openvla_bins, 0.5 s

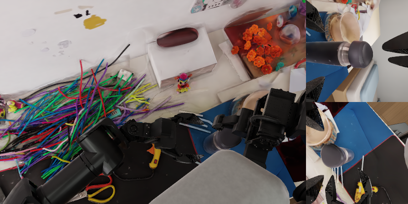R 225 91 721, 1 27 96, -93 -34 10, 92. L 165 119 835, 94 14 31, -5 96 -28, 92. Camera 1004, 0 -26 -97

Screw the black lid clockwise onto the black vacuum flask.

128 126 123 128 128 128 255 126 126 118 128 128 128 255
